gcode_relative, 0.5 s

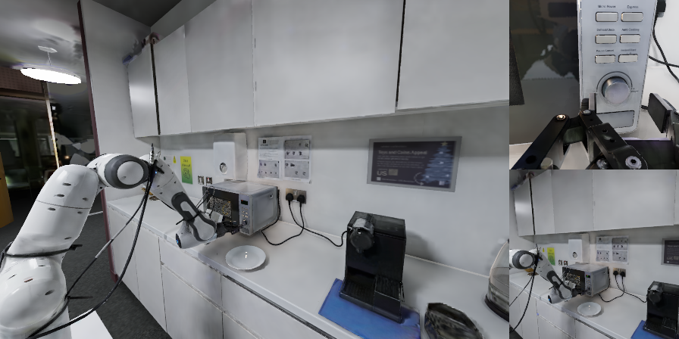R 752 -26 91, 98 -20 -7, -20 -98 1, 56. Camera -7 -703 540, 80 59 -13, 59 -81 -2

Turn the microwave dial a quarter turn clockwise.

G91 G1 X13.2 Y-1.0 Z-0.4 A-0.3 B0.0 C-0.1 S56.4
